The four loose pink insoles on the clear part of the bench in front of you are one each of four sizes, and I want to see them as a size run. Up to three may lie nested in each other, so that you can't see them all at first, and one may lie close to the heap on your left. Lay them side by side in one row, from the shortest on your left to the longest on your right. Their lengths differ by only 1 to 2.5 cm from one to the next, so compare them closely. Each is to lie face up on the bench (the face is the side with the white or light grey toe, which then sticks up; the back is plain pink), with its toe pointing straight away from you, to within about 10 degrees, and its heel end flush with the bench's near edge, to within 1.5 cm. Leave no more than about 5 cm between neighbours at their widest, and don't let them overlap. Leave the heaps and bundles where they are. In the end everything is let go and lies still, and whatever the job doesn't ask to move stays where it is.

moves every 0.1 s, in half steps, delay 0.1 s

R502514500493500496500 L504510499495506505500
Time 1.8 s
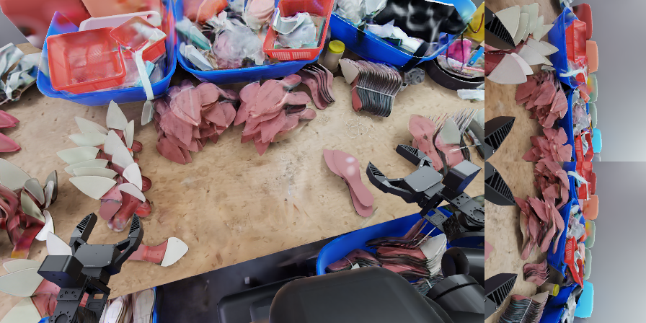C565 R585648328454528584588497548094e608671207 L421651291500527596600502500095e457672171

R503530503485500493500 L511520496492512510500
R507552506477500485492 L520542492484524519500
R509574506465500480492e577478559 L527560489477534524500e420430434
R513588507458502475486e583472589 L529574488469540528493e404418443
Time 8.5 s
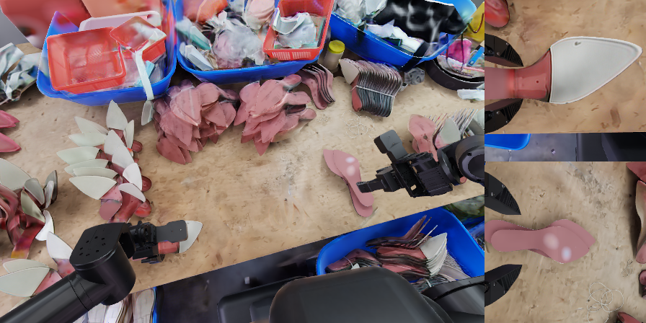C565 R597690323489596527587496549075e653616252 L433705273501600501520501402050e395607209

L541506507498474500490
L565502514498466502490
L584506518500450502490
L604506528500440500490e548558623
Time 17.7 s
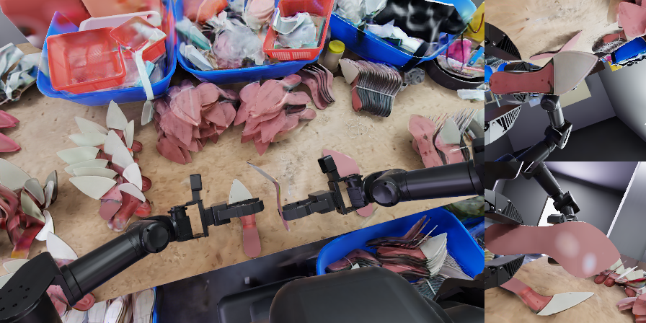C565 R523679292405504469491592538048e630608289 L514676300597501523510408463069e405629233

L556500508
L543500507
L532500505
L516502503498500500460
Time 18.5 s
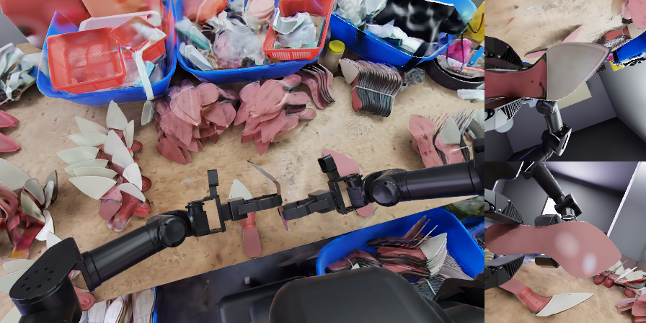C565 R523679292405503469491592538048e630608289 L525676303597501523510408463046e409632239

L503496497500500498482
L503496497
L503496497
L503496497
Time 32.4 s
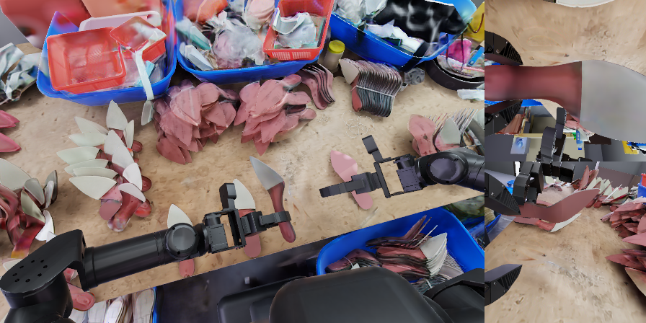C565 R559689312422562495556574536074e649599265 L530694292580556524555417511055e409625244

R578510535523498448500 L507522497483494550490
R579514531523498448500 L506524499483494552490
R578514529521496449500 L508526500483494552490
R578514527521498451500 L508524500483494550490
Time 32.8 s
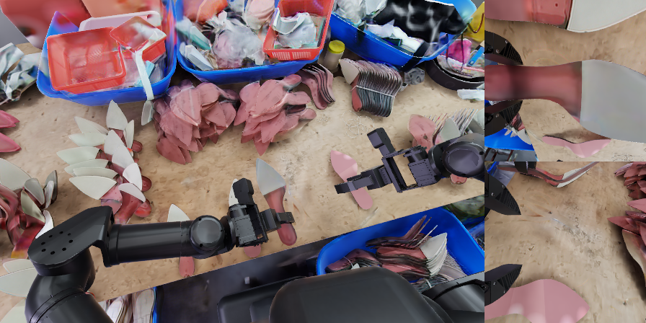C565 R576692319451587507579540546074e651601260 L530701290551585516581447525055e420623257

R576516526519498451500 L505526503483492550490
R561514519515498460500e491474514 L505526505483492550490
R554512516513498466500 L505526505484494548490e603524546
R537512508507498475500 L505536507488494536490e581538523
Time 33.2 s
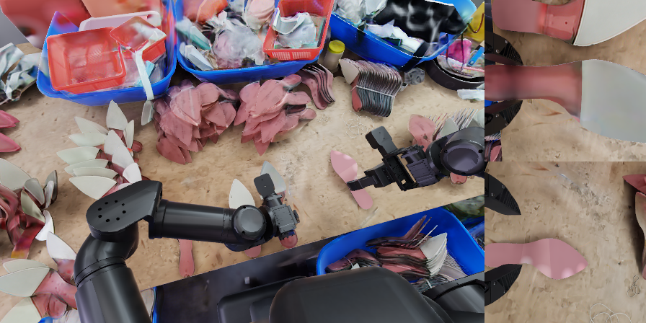C565 R591695324481596519586507550074e650597262 L529708289515599505593484534055e438623271

R524510503504498482500 L508548502491494525490
R514506501502498492500e497498503 L502544500495496513490
R504504499 L500538500
L498522502e504524493
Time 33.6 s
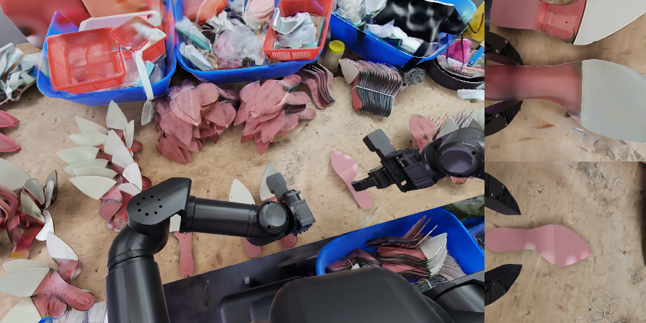C565 R596697325491597522586497551074e649595263 L530715289500600500593500537055e450628274

L500508500e501518494
L500504498
L500504500
hold
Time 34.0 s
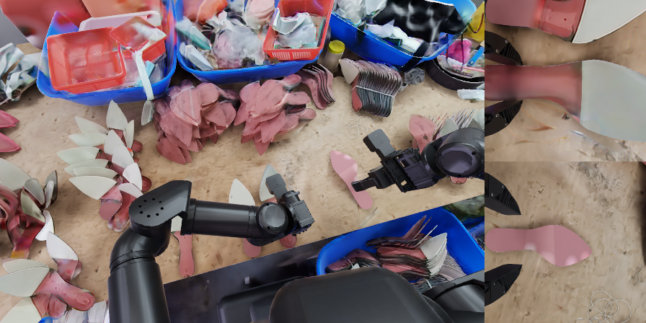C565 R596697325491597522586497551074e649595264 L530717289500600500593500537055e450630273

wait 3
R498514502 L498504500500500502520
R497528503500502498500 L498504500500500502520
R497550503500502498494 L498502498500500500517
R495562505500502500494 L500500498500500500507
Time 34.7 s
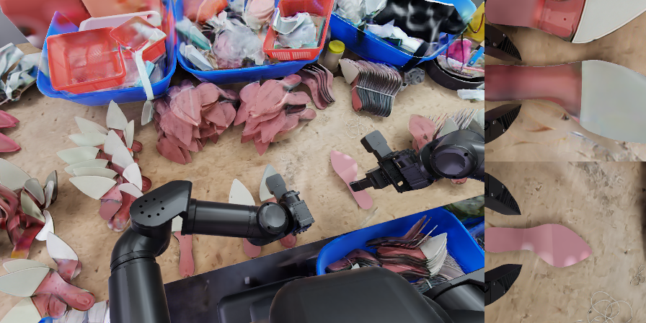C565 R595700326491597523586496551074e648594266 L530717289500600500593500538070e450630273

R498558502498502500495 L500480500
R499546504 L500460500
R499532504 L497444505510506484500
R499526504 L492440507519510467500
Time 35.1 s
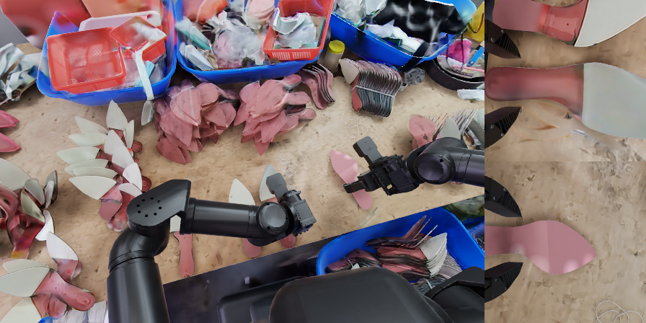C565 R594710328492597523587496550069e644593272 L530714288499600499593501537074e450629274

R500514502500500500462 L483450504523512458500e385492447
R500506500500500500462 L485458501526516452500
R500502500500500500470 L480464496527516451500
R500500500500500500483 L479466492527516451500
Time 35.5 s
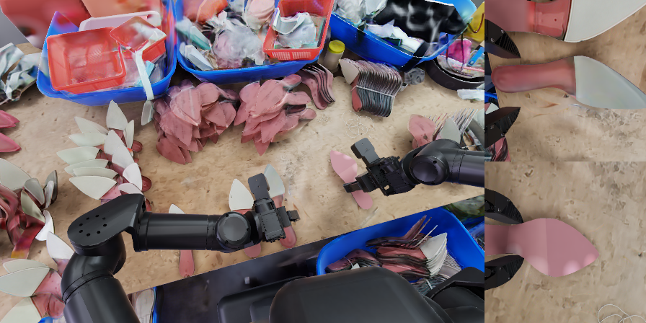C565 R594713328492597522586496550049e642593275 L528703291534593517590463524074e426627262

R500500500500500500483 L479468493525514452500
R500500500500500500483 L477470495524514454500
R500488500 L478470497525516452500
R500474500 L476472497525514452500
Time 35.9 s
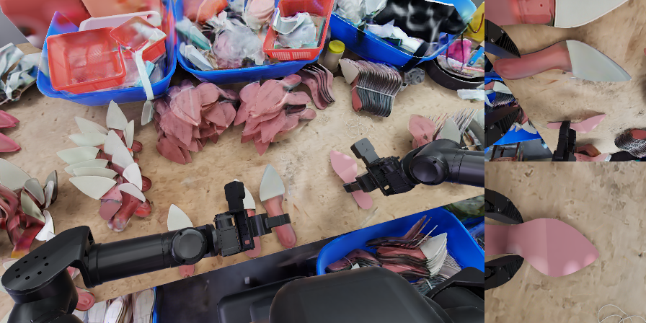C565 R594713328492597522586496550049e642593274 L525695291567569528571430503074e409625243

R498456500 L473474500526512454500
R498444502 L474474499524514454500
R497450503 L476476499524514454500
R497462503 L475478503524512456500
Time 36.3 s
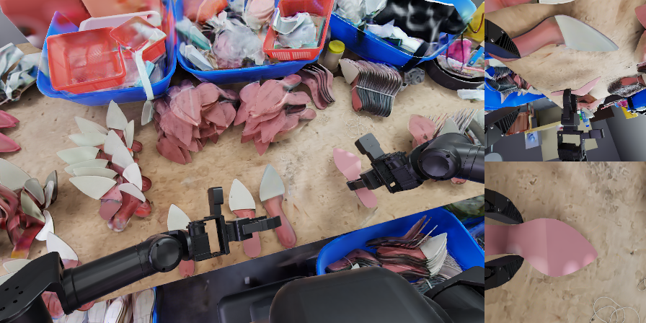C565 R594705328492597522586496550049e645592271 L522687290590534529540411480074e403626231

R498482500 L479484502518510463500
R498494502 L481486504516508471500
L489490502512506480500
L493496503507504487500
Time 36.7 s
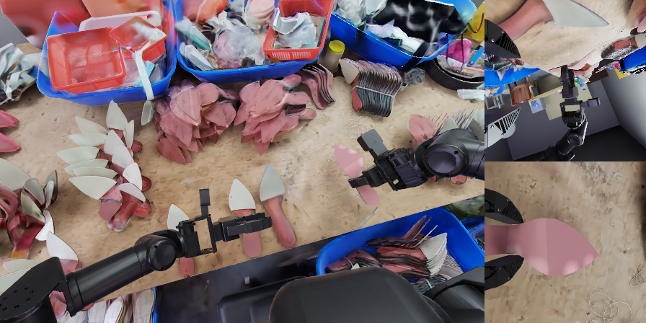C565 R594701328492597522586496550049e646592269 L518682290597505524514407465074e404630230

L498496502504502493500
hold
hold
hold
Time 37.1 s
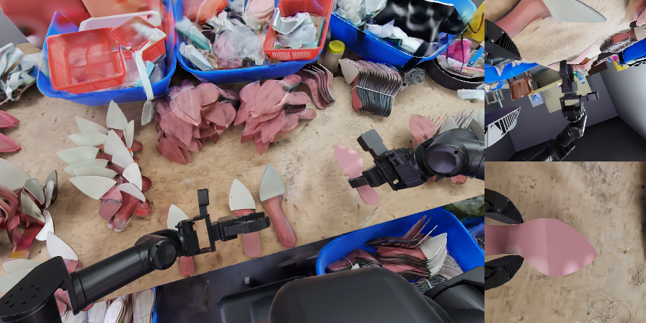C565 R594701328492597522586496550049e646592269 L518682290597501523509408463074e404631231

hold
R485494495496498509490
R471490490494498517490
R448480485491494531490
R425472478487492542490
R411466475484492548490
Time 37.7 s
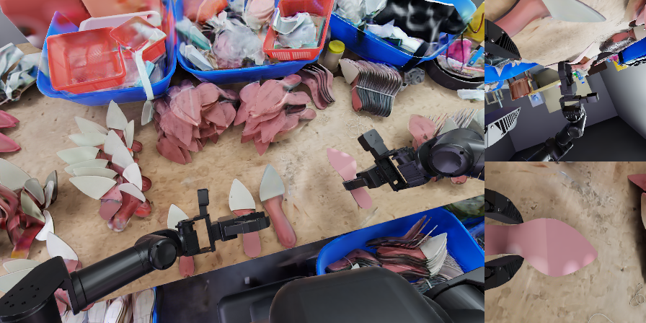C565 R585699324474595515584515553049e647594267 L518681290597500523509408463074e404631231

R407466474483490552490
R406468472482490554490
R407470468482490554490
R407470468482488554490
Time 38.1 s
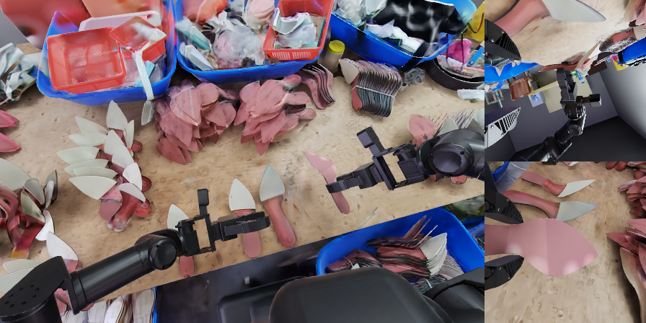C565 R567692318443582502569547554049e648596266 L518681290597500523509408462074e404631231

R409472466481488551490
R407474464481490551490
R406474464481490553490
R410476462481488551490
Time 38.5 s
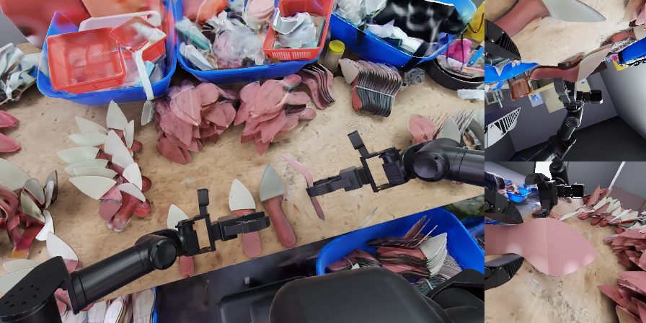C565 R544683311413547486535579550049e642597275 L518681290597500523509408462074e404631231

R411476465481488549490
R427480470483490541490
R440486475487492534490
R458490485491496525490
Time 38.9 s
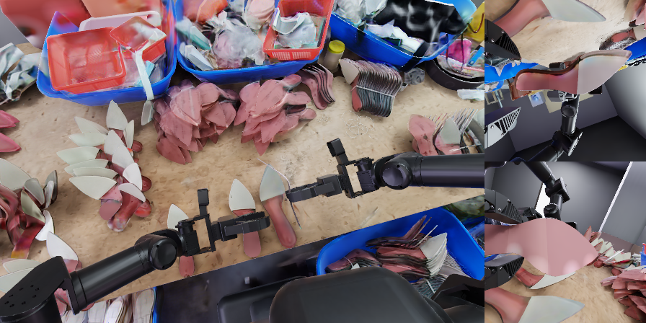C565 R527677304404514475502591541049e632603287 L518681290597500523509408462074e404631231

R470494487492496517490
R487496495496498507490
R496498499e502510498
hold
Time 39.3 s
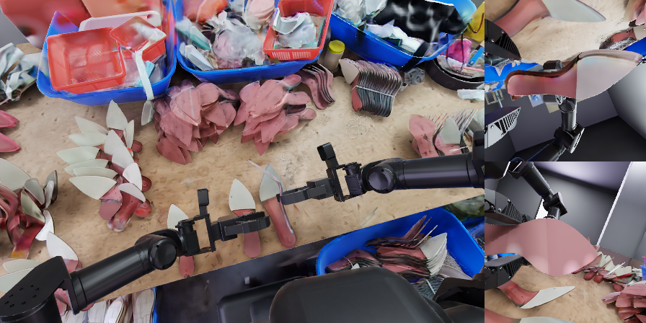C565 R522676302404503472492593537049e628608290 L518681290597500523509408462074e404631231

hold
hold
hold
L522498505
L543498509
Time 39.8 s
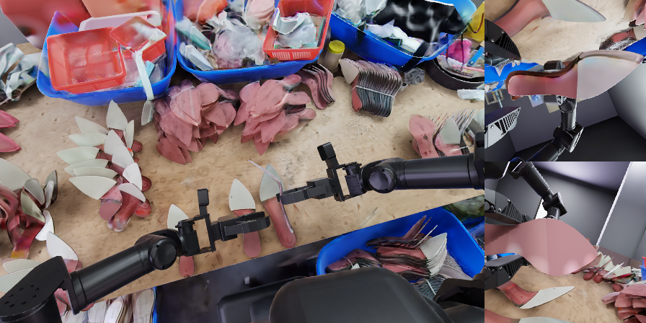C565 R522676302404503472492593537049e628608290 L518681291597501523509408462074e405631231

L553498509
L553498509
L543498507
L531500507
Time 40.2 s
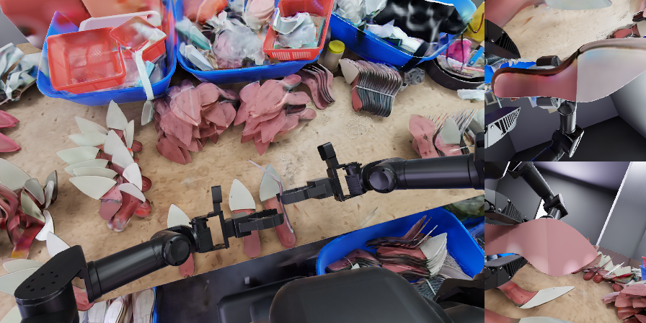C565 R522676302404503472492593537049e629608290 L528681293597500523509408462074e408634236

L515502505498498500462
L503502503498498500462
L498502500500500500469
L500500500500500500486
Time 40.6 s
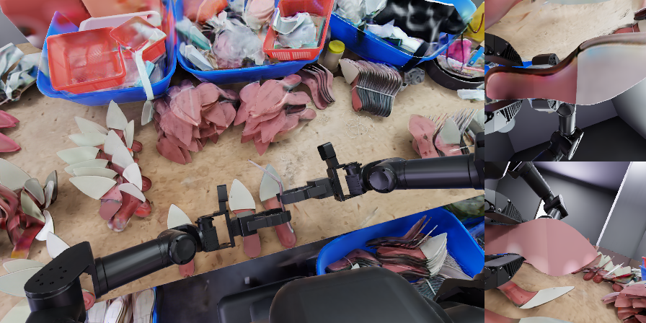C565 R522676302404503472492593537049e629608290 L531681293597500523509408462051e410636238

L500500500500500500486
L500500500500500500486
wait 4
R500502500500500500522
R500502500500500500522
R500500500500500500519
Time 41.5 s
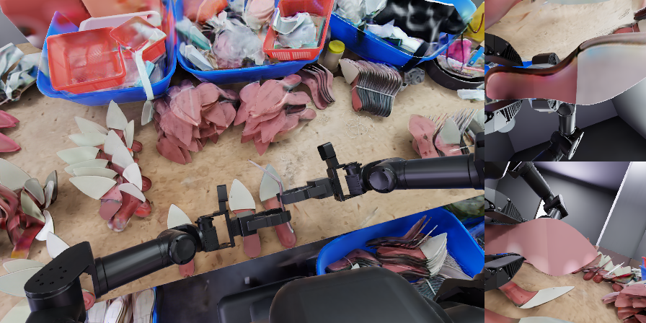C565 R522676302404503472492593537056e629608290 L531681293597500523509408462051e410636238

R500500500500500500508
R500500500
hold
hold
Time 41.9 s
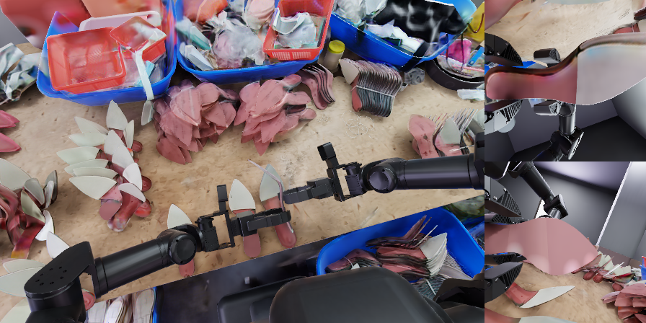C565 R522676302404503472492593537069e629608289 L531681293597500523509408462051e410636238

hold
R515498505
R531498509
R548500512506502483506 L491506496496498507490
R557500510511502468506 L481512492493498515490
R547490508515500460512 L463518484488496528490
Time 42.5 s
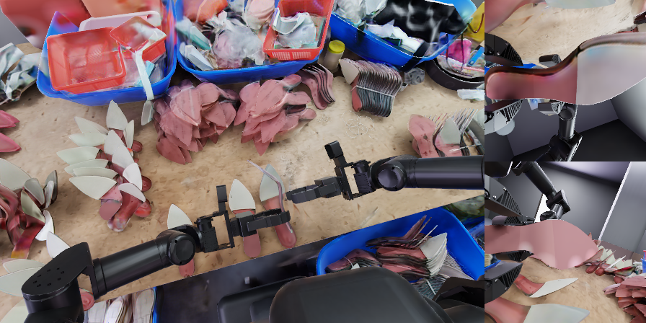C565 R528677303404508472497593537070e632606287 L531682293597502524511408463051e409635238

R537492500514500452509 L449524479485494540490
R531488496517498450513 L438524473484494546490
R529486496516498452510 L437526470481494549490
R529488498517498450511 L435526470481494551490
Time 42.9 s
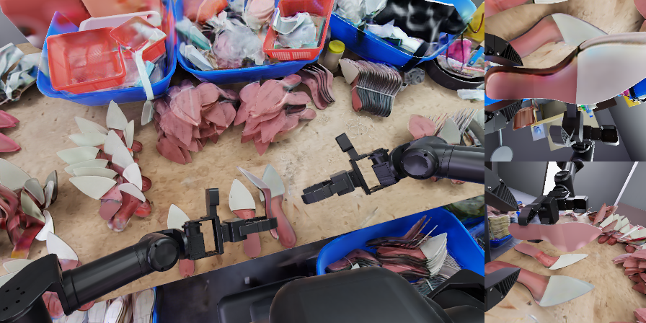C565 R538678303415548476532582548084e640595278 L519690289589536526542412477051e402625230

R531490496515498450507 L435526470481494551490
R529490496514498452505e493462496 L434526472481494551490
R529492496514498454500e487460501 L434528472481494551490
R521492496512498464500 L434528472481494551490
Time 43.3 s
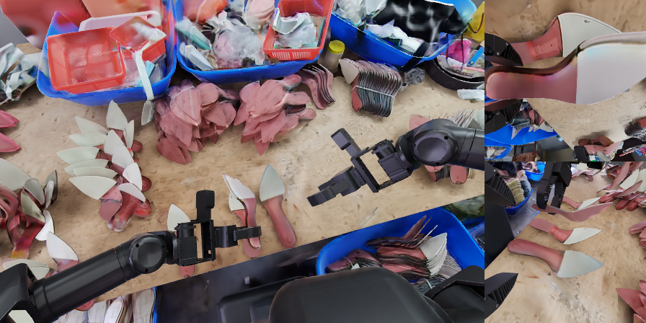C565 R545678303439577482559559555093e640586276 L504697283567571522574433492051e399618226

R519494498511498470500 L433530469481494551490
R515496495507498479500 L437528470481496549490
R509496496505498485500 L437530470481494551490
R505500497502500492500 L438530473481494549490
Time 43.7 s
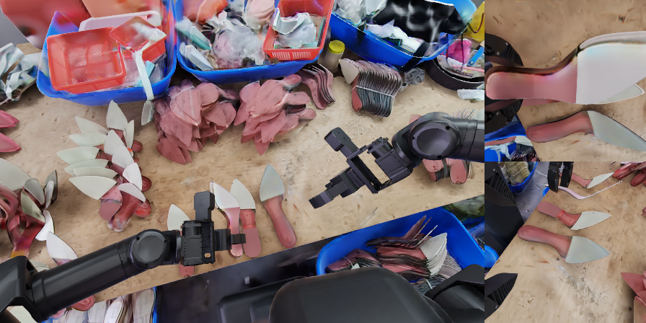C565 R549677302456589487569543558094e636580277 L489704277533593513594466504051e400615230

L443528469482494547490
L454538478486496536490
L468546485489498524490
L480546490493498515490
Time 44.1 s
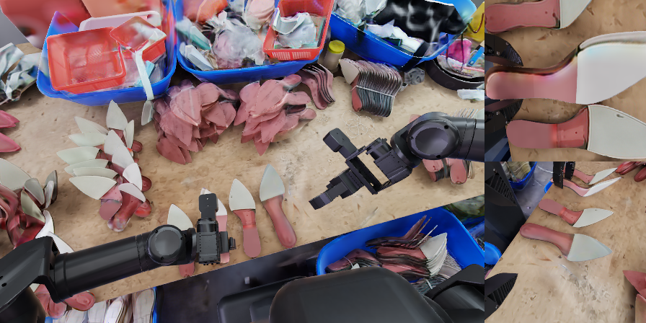C565 R549677302458590487570541559094e635579278 L478711272504600502599496510051e404616238

L493538494
L497522495
L498510498
hold
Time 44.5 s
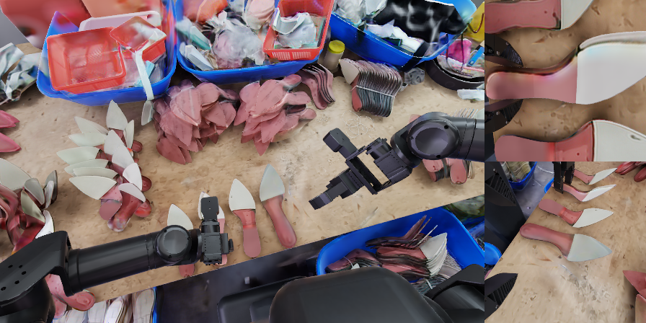C565 R549677302458590487570541559094e635579278 L476717271499600500599501511051e405618241

hold
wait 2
L500500498500500500520
L500500498500500500520
L500500498500500500517
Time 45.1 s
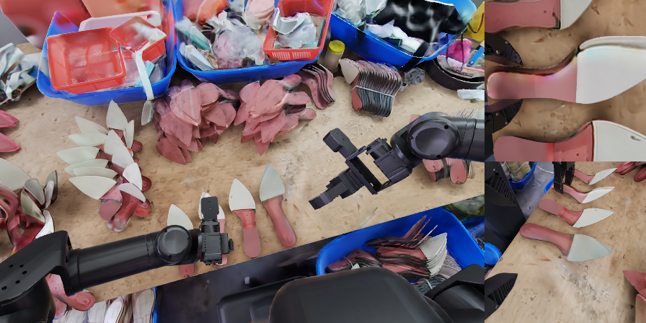C565 R549677302458590487570541559094e635579278 L476717271499600500599501511058e405619241

L500500498500500500507
hold
hold
hold
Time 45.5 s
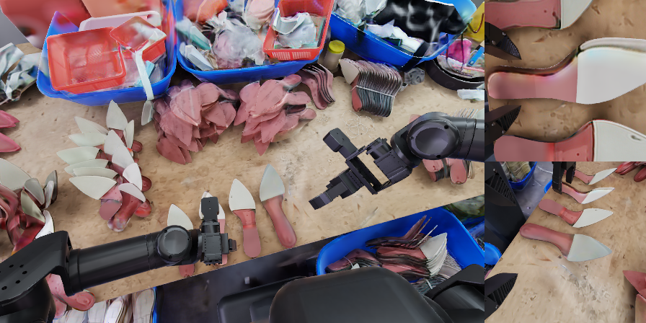C565 R549677302457590487570541559094e635579278 L476717271499600500599501511070e405618241

hold
L500482500
L500464500
L475438501502500498506
L452424496502500498506
L422420492502500500514
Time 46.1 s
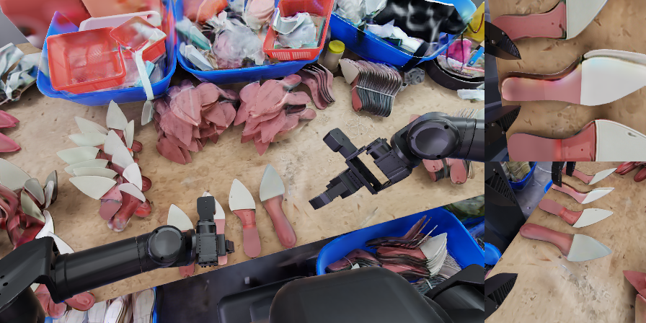C565 R549677302457590487570541559094e635579278 L473709269500600499599501511072e402615235

L406422488502500500511
L396422488504498501516
L398422489504498499511
L400424489504498499509
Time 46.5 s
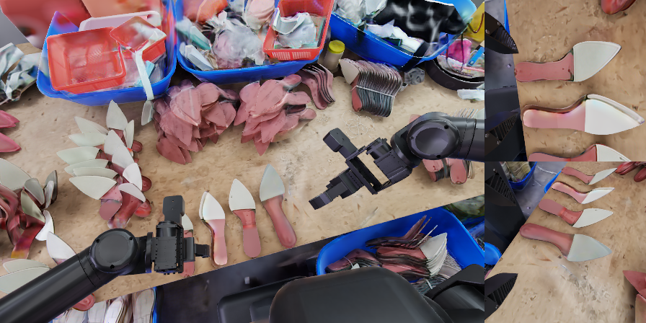C565 R549677302457590487570541559094e635579278 L454694264500600499599500510087e396608214

L402428491504498501505
L419440495
L431450498
L451464498
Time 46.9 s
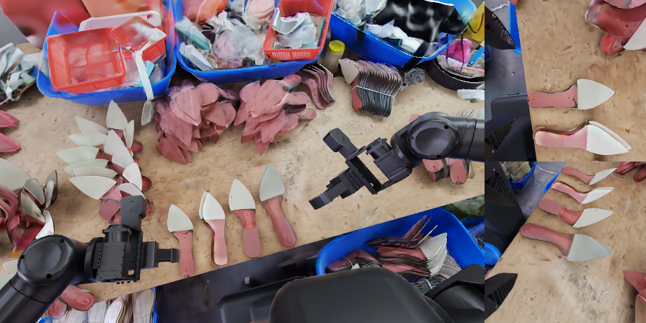C565 R549677302457590487570541559094e635579278 L437682261500600499599500510094e395608198

L467474501
L485486503
L493492505
L497494503
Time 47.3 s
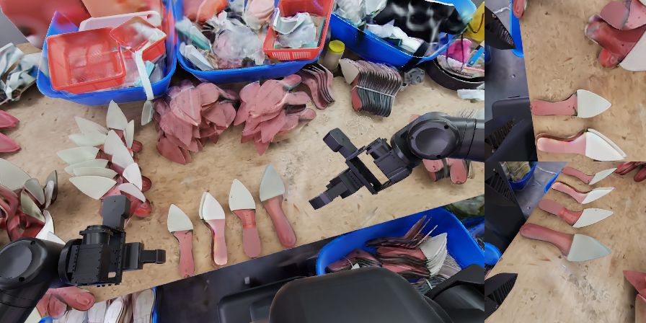C565 R549677302457590487570541559094e635579278 L431678260500600500599500511094e396608194

L497496503
L497496503
L499496504
hold
hold
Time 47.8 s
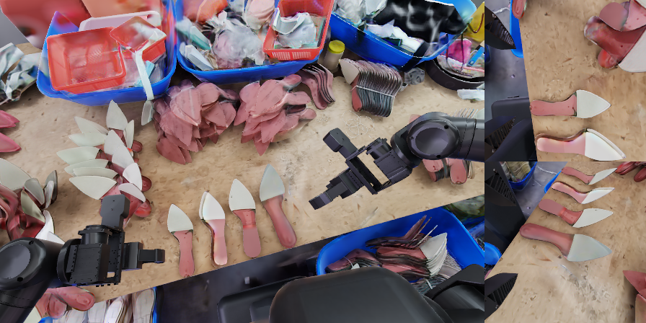C565 R549677302457590487570541559094e635579278 L431678260499600500599500511094e396608194

hold
hold
hold
hold
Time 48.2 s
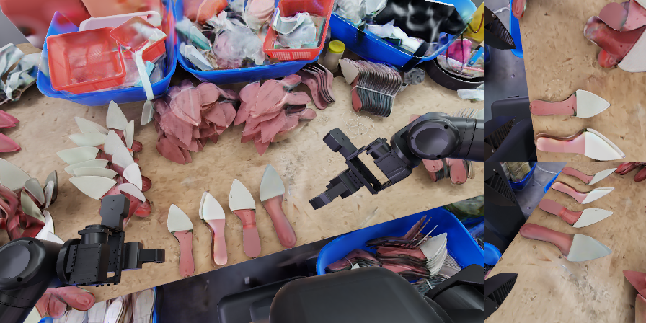C565 R549677302457590487570541559094e635579278 L431677260500600500599500511094e396608194

hold
hold
hold
hold
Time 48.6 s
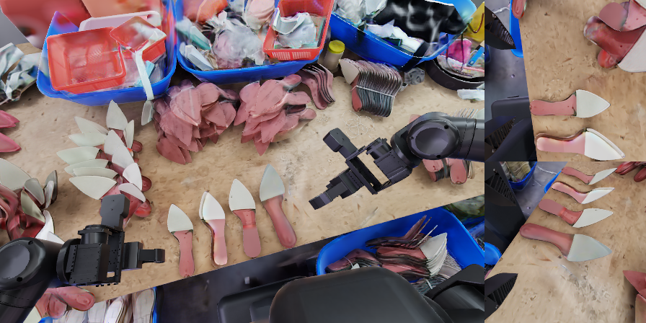C565 R549677302457590487570541559094e635579278 L431677260500600500599500511094e396608194

hold
hold
hold
hold
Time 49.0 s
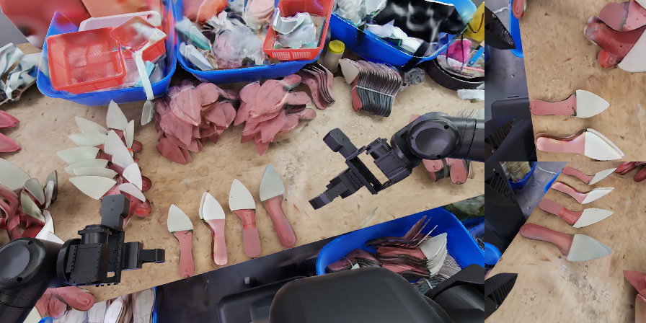C565 R549677302457590487570541559094e635579278 L431677261500600500599500511094e396608194

done
